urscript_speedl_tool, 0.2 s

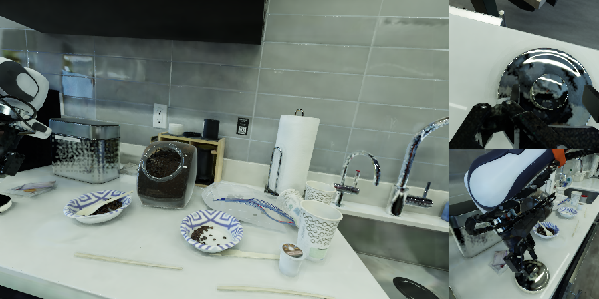R -586 241 402, 4 85 -53, -100 0 -7, 72. Camera 301, 2 18 98, 99 -11 0

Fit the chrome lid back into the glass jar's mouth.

speedl(in_tool([-0.001, 0.000, 0.029, 0.00, 0.00, 0.00]), a=5)
rq_move(46)
